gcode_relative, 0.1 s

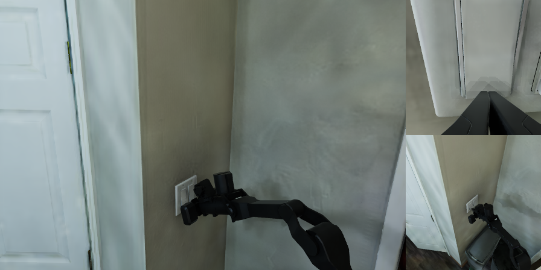R 668 37 165, 90 29 -33, 30 -95 -2, 0. Camera -43 465 642, 80 -55 -26, -56 -83 2

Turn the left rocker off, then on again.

G91 G1 X1.3 Y0.1 Z0.0
